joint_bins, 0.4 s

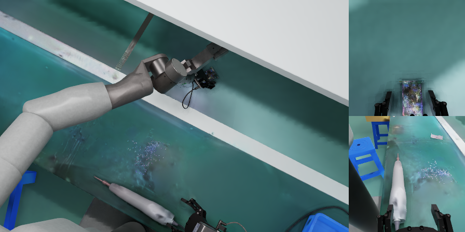R joints 26 89 -76 -124 35 -16 30, 199 -117 95, 5 87 -50, 100 -6 0, 69. L joints -61 7 75 -47 -68 43 9, 636 3 10, 50 -31 -81, -53 -85 0, 63. Camera 238 -84 1019, 21 11 -97, 47 -88 0

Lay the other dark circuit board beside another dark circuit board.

128 128 128 128 128 128 128 255 127 128 127 128 128 127 128 219
